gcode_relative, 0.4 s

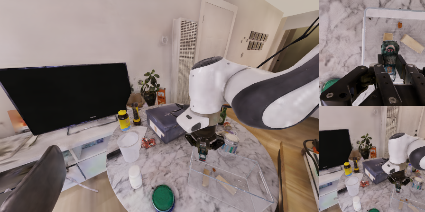R 420 210 175, -6 -16 -99, -92 -38 12, 25. Camera 331 530 527, 65 -61 -44, -69 -72 -3

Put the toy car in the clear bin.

G91 G1 X-27.1 Y-16.7 Z-84.9 A-1.2 B0.5 C0.0 S0.2
